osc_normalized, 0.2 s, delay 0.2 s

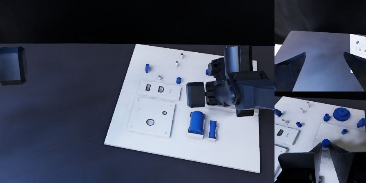R 440 -251 53, 66 0 -75, 0 -100 0, 13. L 350 253 290, 77 1 -63, 1 -100 -1, 86. Camera -103 4 723, 64 -5 -76, -8 -100 0

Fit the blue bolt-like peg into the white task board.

[-0.013, 0.041, 0.057, 0.001, 0.001, 0.014, 1.00, 0.000, 0.000, 0.000, 0.000, 0.000, 0.000, -0.99]
